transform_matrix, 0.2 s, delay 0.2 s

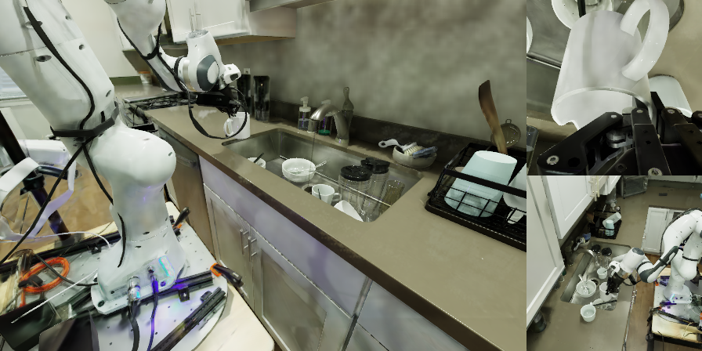R 456 314 124, 46 29 -84, -52 86 1, 9. Camera -21 -494 348, 54 68 -49, 78 -63 -1
matrix: -0.721 -0.517 0.461 0.456 -0.432 0.856 0.286 0.314 -0.543 0.007 -0.840 0.124; gripper: 0.009

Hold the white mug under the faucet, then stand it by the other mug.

matrix: -0.619 -0.683 0.388 0.408 -0.580 0.731 0.361 0.443 -0.530 -0.001 -0.848 0.135; gripper: 0.000
